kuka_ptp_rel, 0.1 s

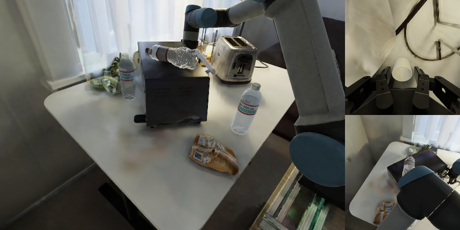R joints -205 -44 70 -101 -83 24, 696 -148 41, -17 22 -96, -77 -64 -1, 47. Camera 138 570 476, 52 -59 -62, -72 -69 6

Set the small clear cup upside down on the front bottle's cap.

PTP_REL {A1 0.01, A2 0.00, A3 -0.07, A4 0.08, A5 0.04, A6 0.01}
GRIP(42.2)
